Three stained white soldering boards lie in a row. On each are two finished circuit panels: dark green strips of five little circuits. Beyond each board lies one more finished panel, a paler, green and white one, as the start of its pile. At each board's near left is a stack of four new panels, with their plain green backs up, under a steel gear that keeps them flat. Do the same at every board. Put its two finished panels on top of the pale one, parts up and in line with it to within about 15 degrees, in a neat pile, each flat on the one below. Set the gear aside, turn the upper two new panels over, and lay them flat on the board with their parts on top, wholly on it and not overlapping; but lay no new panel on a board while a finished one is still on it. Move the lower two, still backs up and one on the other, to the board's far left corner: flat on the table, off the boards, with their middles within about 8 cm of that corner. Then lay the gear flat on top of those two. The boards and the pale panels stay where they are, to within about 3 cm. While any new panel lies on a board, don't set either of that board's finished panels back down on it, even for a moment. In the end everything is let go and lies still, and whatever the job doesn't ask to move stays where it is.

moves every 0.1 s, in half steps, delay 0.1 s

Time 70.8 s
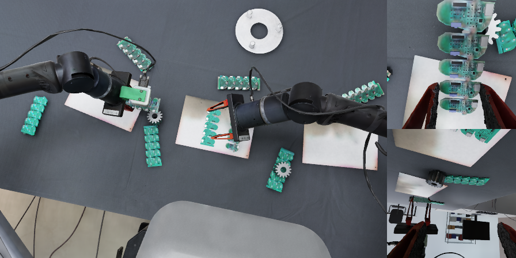C582 R512699280428569491519508402059 L456717303526596498479503402036

R619534436532442450500 L413518572508522537490
R617534434532440450500 L429518562506516529490
R617534434532440450500 L461528537504510518490
R617534434532440450500 L482538520502504510490
R604532439527448455500 L495542503
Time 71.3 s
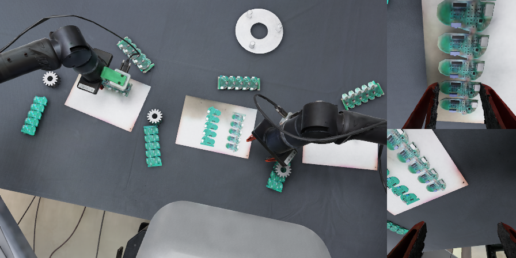C582 R542708265474596489573512433059 L438722317501600501464501407036

R586530443523454462500 L499540496
R553526462513470477500 L502524498
R527524474506486489500 L500512498
R510516490503496495500 L500504502
R503508493
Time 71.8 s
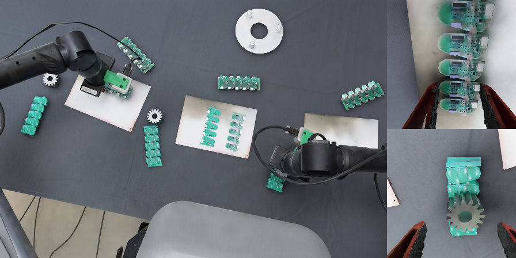C582 R558714256500600500590500457059 L438728317500600500463500407036

R502504498
hold
hold
hold
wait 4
R502508498 L500500500500500500514
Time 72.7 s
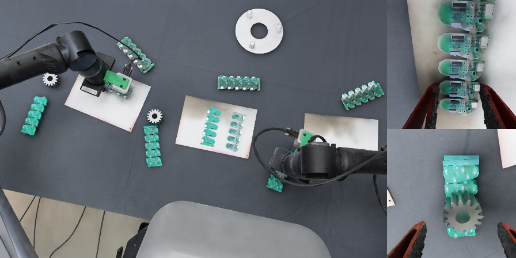C582 R558715255500600500590500457059 L438728317500600500463500407036

R503516495 L500500500500500500514
R501530496 L500496500500500500509
R500542498 L500492500
R500534498 L495468497500496500500
R498522498 L489446494500490500500
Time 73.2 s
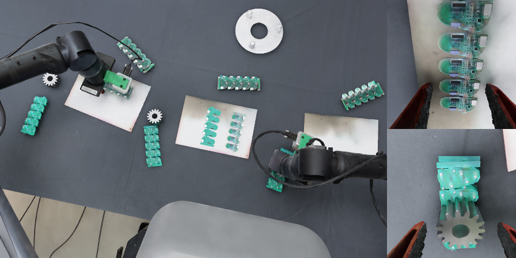C582 R559721254501600500591499458059 L438728317499600500463500407048

R497508503500500502471 L464450485502468498505
R497502503500500502471 L437468474502446500505
R496502501500500502483 L409486456500428500500
R498502500500500500489 L397494446500418500500
R498500500498500500489 L386498443498414500500
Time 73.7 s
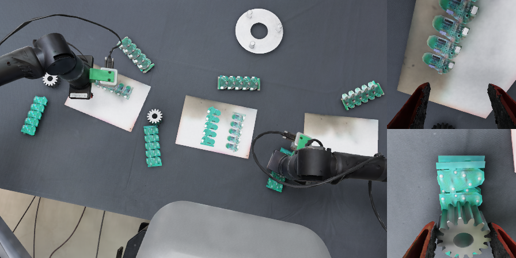C582 R559723254500600501591500458042 L428720312500600502505501400053

R498500500498500500489 L385498441498412500500
L387498440498412500500
L389498438498412500500
L391498439498414500500
L395496440498418500500
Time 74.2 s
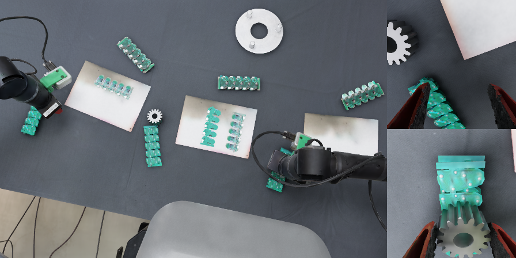C582 R559723254500600500591500458042 L402720299500600502575501433053

L418500450498438500500
L441502462498456500500
L470508476498476500500
L489512488498492498500
L499508494
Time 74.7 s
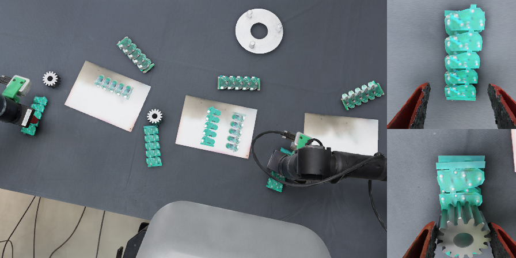C582 R559723254500600500591500458042 L387721291499600501595501469053

L500502498
hold
L503500497
L503500497
hold
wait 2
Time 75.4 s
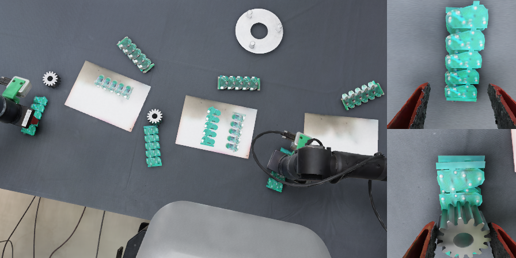C582 R559723254500600500591500458042 L387721290499600501595501470053

hold
R500488500 L503506497
R500474500 L507512494500502500500
R494474520 L505524495
R488480541 L502532500
R473488577 L500526500500502502494
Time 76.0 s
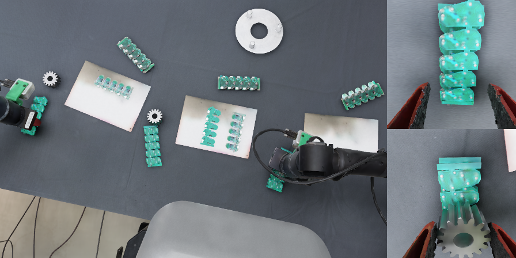C582 R559720256501600499590499457042 L388724290500600500595500469053

R459492603 L498516500500500502494
R458494601 L498508500
R462498582 L496504501
R475514544 L497500503
R484528520 L497500503
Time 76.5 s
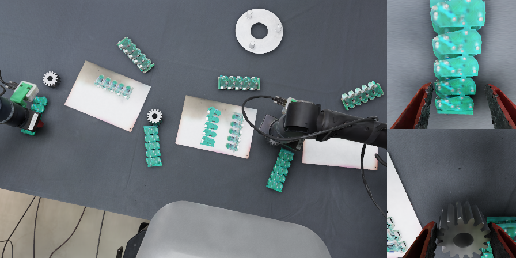C582 R553721277501600499590499456042 L389727289500600500595500469047

R491526504 L497500503
R495520497
R496506501
R495498503
R495496503
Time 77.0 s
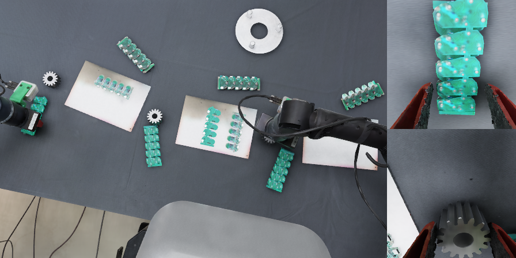C582 R552726277501600499590499457042 L388727289500600500595500469047

R495496503
R495496503
R495496503
R495496503
R498496502
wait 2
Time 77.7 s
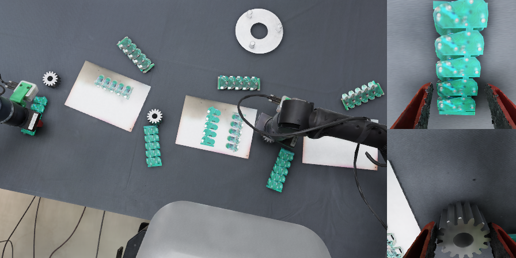C582 R552726278500600499590499457042 L388727289500600500595500469047

hold
hold
R500500500500500500514 L500500500500500500477
R500500500500500500514 L500500500500500500477
R500500500500500500510 L500500500500500500488
R499504496 L500500500500500500489
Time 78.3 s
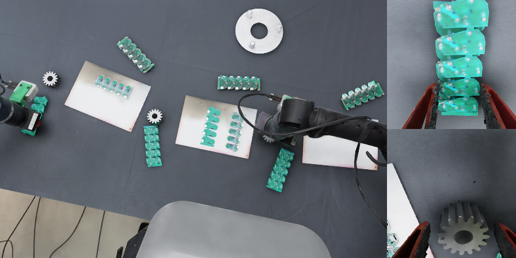C582 R552725279500600500590499457054 L388727290500600500595500469036

R499504496 L500500500500500500489
L500500500500500500489
hold
R500498498
R500494498
R494472501505494503500 L500484500
R490454502507488505500 L500468500
R471454510517468511506 L525456501503510495490
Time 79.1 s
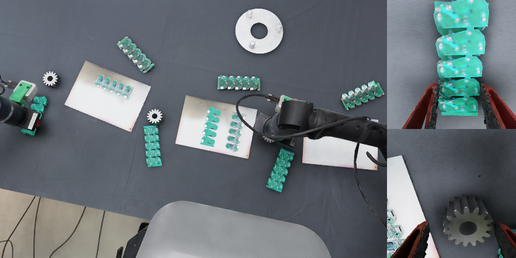C582 R550722278499600501592502460054 L388726290499600500595501469036

R458464513526450515506 L547450500507518492490
R443468512533438522500 L585462498509530486490
R437468513538432525500 L616474498512540481490
R437466513538432525500 L636480496516548478490
R437468511536432525500 L646482495517552476490
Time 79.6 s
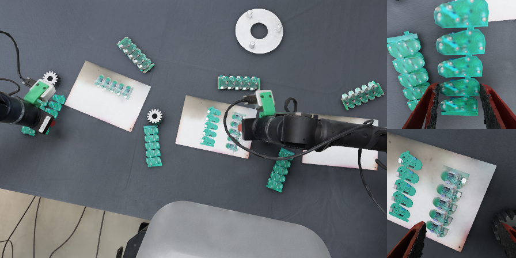C582 R536712282475594522596522516060 L406718289510599506586495449036

R437468511536430525500 L650482495515552476490
R437468511536432525500 L648482495516552478490
R437470513536432525500 L653482496516554478490
R437472513536432523500 L654482494515554476490
R438470515536434523500 L654480494515552476490
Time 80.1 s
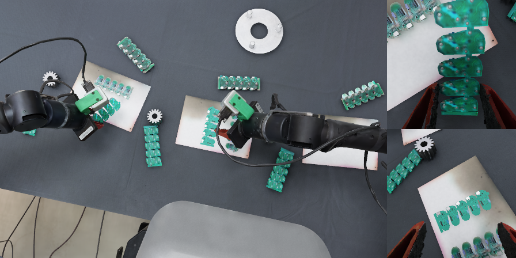C582 R518703285438575522556522580060 L440714289532594511554491416036

R433468514534432525500 L654480492515552476490
R437472513527442523500 L652480492515552476490
R446474516523454520500 L647480491514550479490
R466482511515470511500 L615484494511540483490
R481490508505488505500 L589488495507530486490
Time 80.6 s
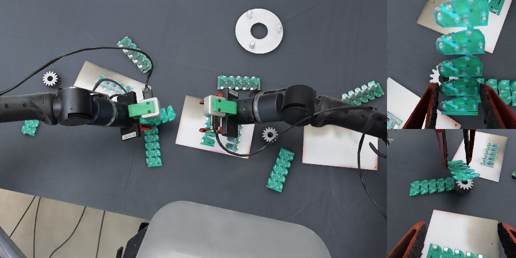C582 R504697287418558501503501600060 L475710288552585504512498401036

R493496504 L548492496502514491490
L520496498
L504498499
hold
hold
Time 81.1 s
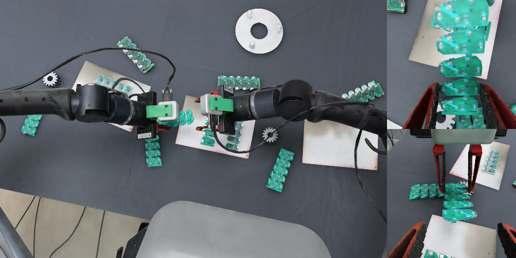C582 R502696287417556499499500600060 L484709287556583501502500400036

hold
R492508500498498500500
R482518500494498501500
R465530497494498501494
R453538492496498501494
R461526490
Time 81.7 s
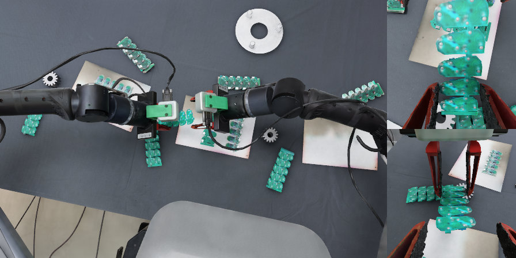C582 R498699288417556498499502600057 L484709287556583501502500400036

R478514492
R494506499
hold
hold
hold
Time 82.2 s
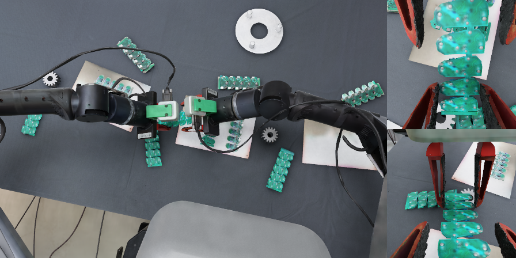C582 R493702287417555496497503600055 L484709287557582501502500400036

hold
R500502500500500498471
R500502500500500498471
R500500500500500500484
R502500500500500500490
R500500500500500500490
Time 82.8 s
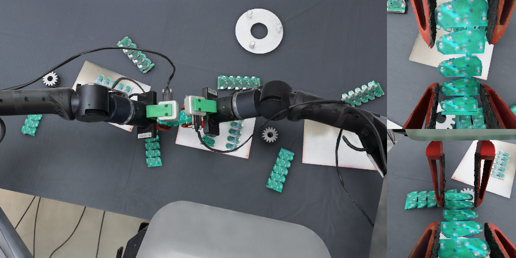C582 R494702287417556496498503600037 L484709287557583501502500400036

R500500500500500500490
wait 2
L502498500502502500526
L502500498502502500526
R500500500477516499490 L500500500500500500517
R500500500454530497490
R500500500432546496490 L502502500
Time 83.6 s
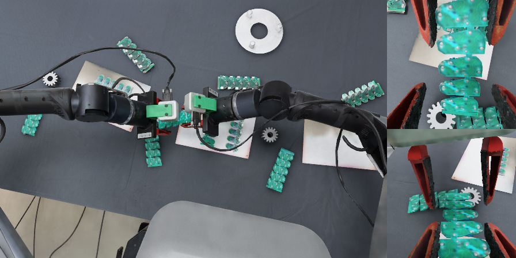C582 R494702287417556497506515599037 L484709287557582501502500400060

R500500500411560496490 L504504499
R500500498407562497490 L502504500
R500500500405562496490 L502504500
R500502498405562496490
R500502500405562496490
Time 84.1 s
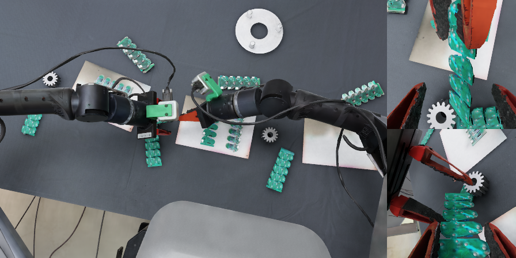C582 R494702287417556497551577539037 L484709287557582501502500400060

R502502498405562496490
R502502498405564496490
R499502496407562495490
R500500498407562495490
R500500498407562495490
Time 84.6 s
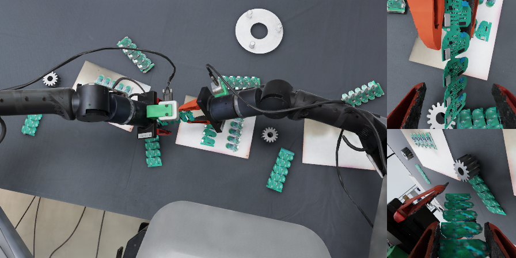C582 R494702288417556497544562435037 L484709287556583501502500400060

R501500496407562497490
R501502496424550498490
R501502496440540498490
R500500498467522499490
R500498498492504500490
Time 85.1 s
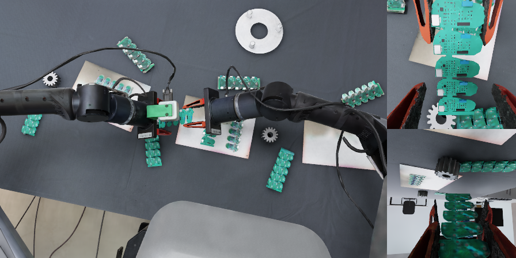C582 R494702287417556497504499400037 L484709287556583501502500400060

hold
hold
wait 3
L498500500500500500464
L500500500500500500464
L498500500500500500478
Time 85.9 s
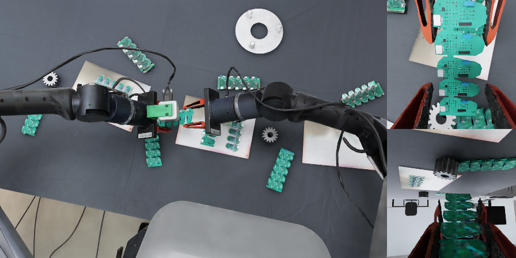C582 R494702287417556496503497400037 L484709287556583501502500400042

L498500500500500500489
L500500500500500500489
L500500498500500500489
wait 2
R500500500500500500525
R500500500500500500525
R500500500500500500516
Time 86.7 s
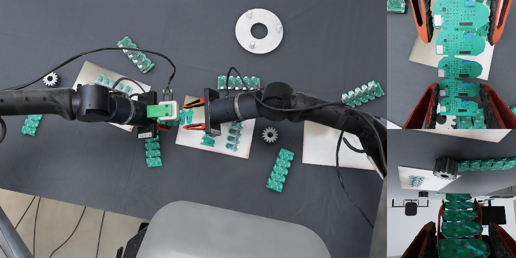C582 R494702287417556496503497400051 L484710287556583501502500400036

hold
hold
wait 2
R510494500
R520488500
R544472503 L478508505501504504490
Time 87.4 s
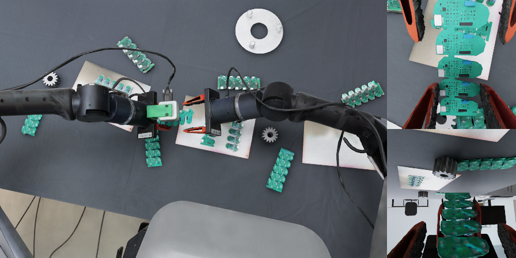C582 R494702287417555496503497400060 L484710287556583501502500400036

R562462505 L457518509502506510490
R554474505503500497500 L421522521503512522490
R537494500505498495500 L394524531505520534490
R544514474511480483500 L376520543506522540490
R558524455519466473500 L369516548509526543490
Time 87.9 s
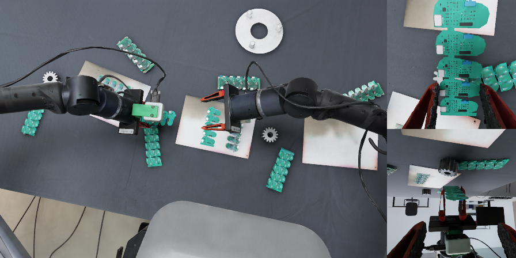C582 R505697286419558495506499400060 L468715290541591497486503401036

R586532441527454464495 L365516549510526545490
R606542432534446456495 L369516546509526543490
R613544427535444454500 L392518539507520535490
R611542425535442454500 L413518533506514527490
R610542423533442454500 L450530517503510516490
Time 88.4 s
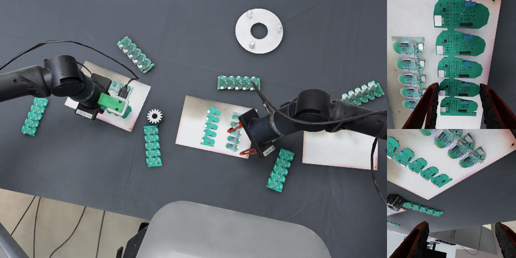C582 R528707269451586483553514416055 L438720301506600499462502408036

R609542424533442454500 L477542505502502508490
R601542425530446459500 L491544496
R591536429527450464500 L499536496
R565532449519468473500 L503522497
R540528465511482483500 L503510497
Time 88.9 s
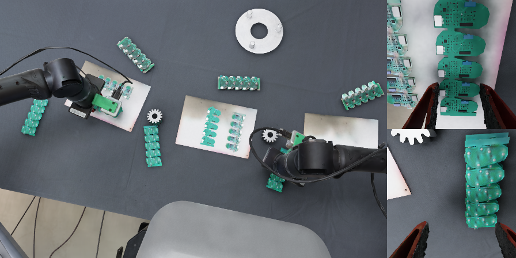C582 R553717253492600497589505455055 L432727303500600501460501408036

R517518484505490493500
R504510491
R502504500
hold
hold
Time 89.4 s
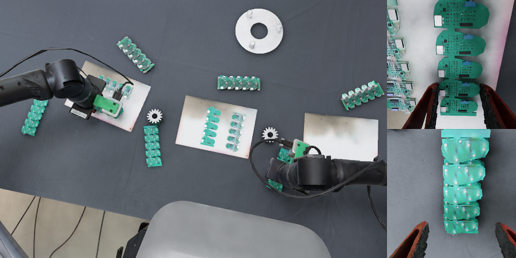C582 R556720249497600499592502461055 L432728302500600501460500408036

hold
R502508502 L500500500500500500514
R502514502 L500500500500500500514
R502524500500502498500 L500496500500500500509
R500532500 L498492500
R497526497500500498492 L506466499500500498500
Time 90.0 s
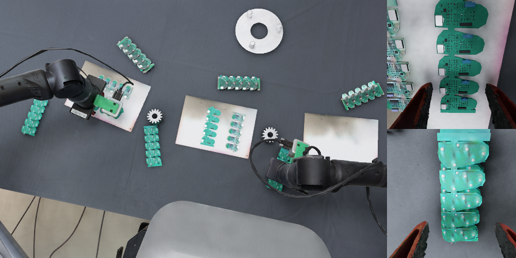C582 R557723250498600500592502461055 L432728302500600501460500408048

R497514497500500500492 L514442497497500497500
R498504500 L548438494496500489511
L573450489494500481511
L608460479490502473506
L633464474487502470500
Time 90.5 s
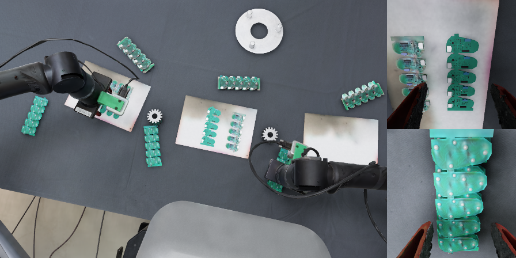C582 R557726249499600500592501461048 L442718300509600496460500408058

L645464471487502468500
L647464469487504468500
L644464467485504468500
L644466467485504468500
L642466468485502468500
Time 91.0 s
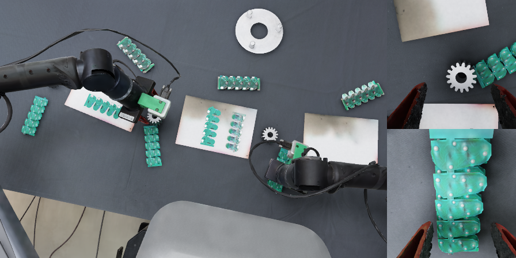C582 R557726249499600500592501460048 L476711293536592485460501408059

L640466468485502468500
L640466468485502468500
L640468466486502470500
L642468464486502470500
L643470459483504469500
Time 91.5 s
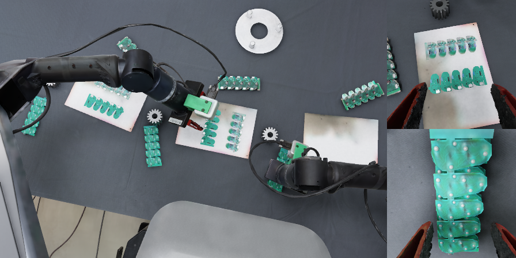C582 R557726250499600500592501460048 L511702287560576476460502408059

L631472460484504471500
L621474462486502474500
L586482471490502482500
L555490478492504490500
L526496488495502495500
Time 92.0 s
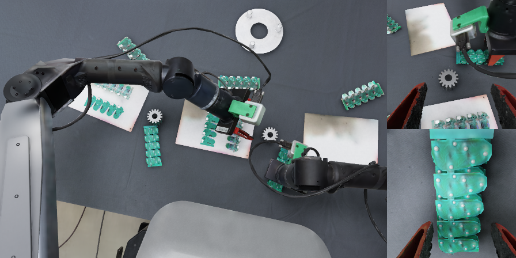C582 R557726250499600500592501460048 L538696280575558467459501409059

L507498496
hold
hold
hold
R500500500500500500477
R500500500500500500477
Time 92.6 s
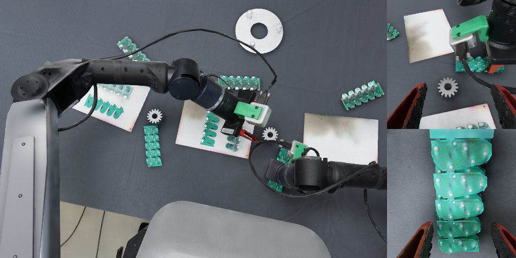C582 R557726249499600500592501460043 L540696279575557466459501409059

R500500500500500500488
R500500500500500500490
R500500500500500500490
R500500500500500500490
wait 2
R500486500
R498472502500496500490
R501470512509480502490
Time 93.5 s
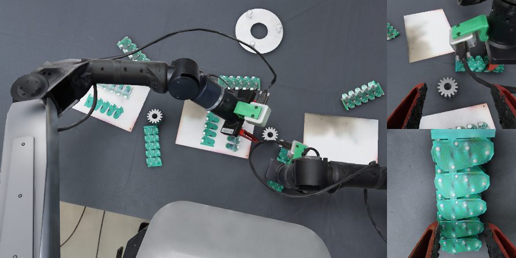C582 R557725249498600500592501461036 L540696279575556466459501409059

R501474522517464504490
R501474533524444509490
R504472540531430512490
R509472543533430511490
R511472543533428511490
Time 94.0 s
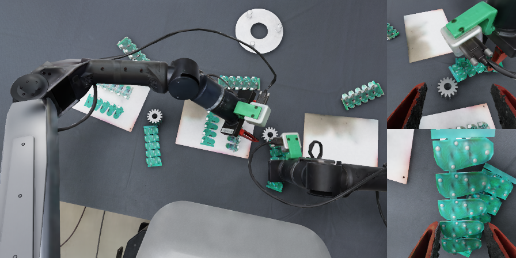C582 R555718257486598516599512511036 L540696279575556466459500409059

R512472545535428511490
R513472544533430511490
R513474544533430511490
R513474544531432512490
R514478536524448509490
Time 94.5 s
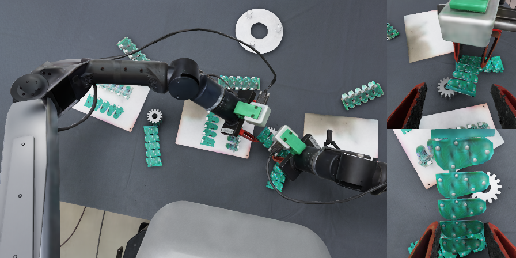C582 R555712267459587526563507577036 L540696279575556466459500409059

R513482532518462508490
R508490517509478504490
R506494511502496502490
R500496502
hold
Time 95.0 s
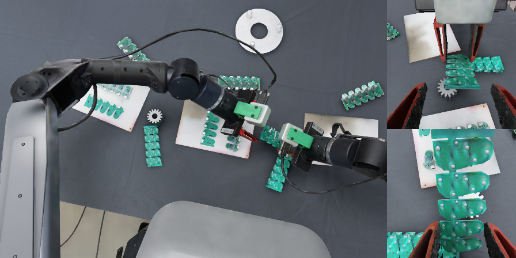C582 R556709272449583523542500591036 L540696279575556466459500409059

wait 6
L507512494502498500500
L514522489503498497500
L528532480503500495495
L539536473502500498495
L534524476
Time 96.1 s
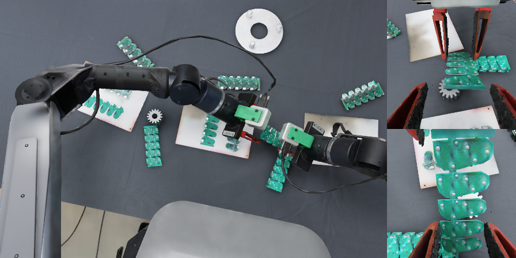C582 R556709272449582524542500591036 L543700279577556469461503408056

L521510483
L509504496
L504502501
hold
hold
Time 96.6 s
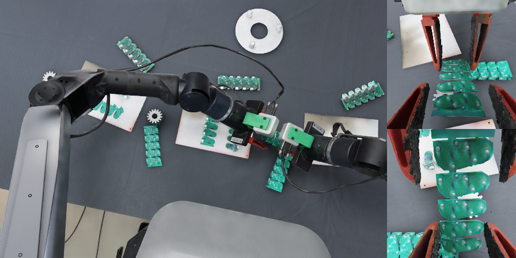C582 R556709272449582524542500591036 L546702276577555468460503408055

hold
L502502502500500500470
L502500502500500500470
L500500500500500500483
L500500500500502500489
L500500498500502500489
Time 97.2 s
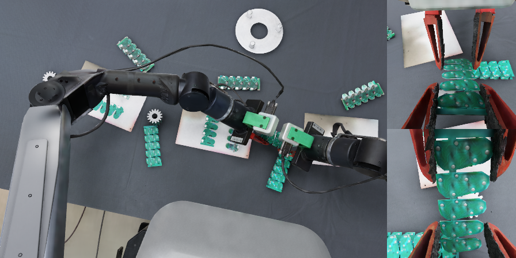C582 R556709272449582523542500591036 L546702276577556469460503408037

L500500500500500500489
hold
hold
R500500500500500500526
R500500500500498500526
